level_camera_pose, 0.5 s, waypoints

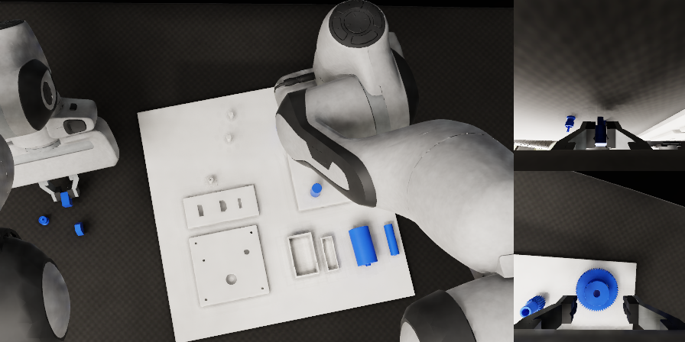R 128 1071 364, 2 100 2, 97 -3 26, 52. L -306 1090 205, 17 71 -69, 98 -3 21, 11. Camera 1121, 0 98 21, 100 0 0
R532768341502600502597497526052 L423772301517571431598497521011

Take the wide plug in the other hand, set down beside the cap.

R531769342500600500597500525054 L422775304513571430598500519000
